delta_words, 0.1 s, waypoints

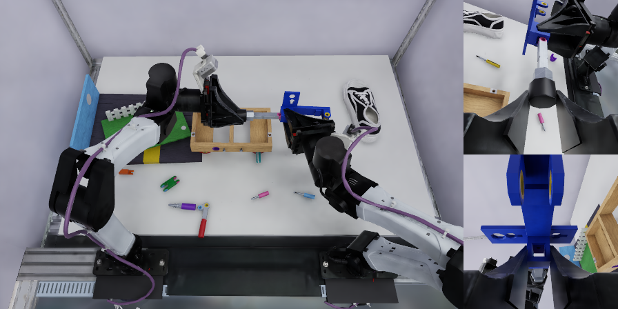R 130 689 486, -16 11 98, -2 99 -11, 24. L 3 682 488, 100 3 -2, -1 -39 -92, 31. Camera 955, -2 88 48, 100 2 0

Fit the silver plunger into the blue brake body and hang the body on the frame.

R left 15 near 1 ccw 2 close 12 L near 2 tipaway 0 close 13
